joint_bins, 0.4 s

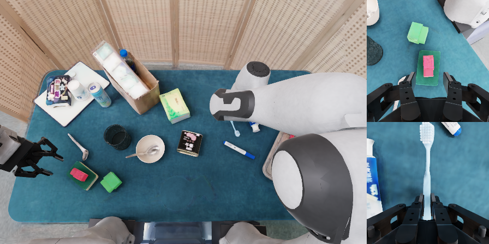R joints 8 20 -3 -135 6 154 118, 508 -209 47, -1 2 -100, -29 96 3, 10. L joints 4 -11 41 -150 -2 116 116, 238 442 154, -21 -41 -89, -89 45 1, 46. Camera 151 -4 855, 36 0 -93, 4 -100 2

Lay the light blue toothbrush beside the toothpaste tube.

128 132 128 128 129 131 127 0 128 128 128 128 128 128 128 137
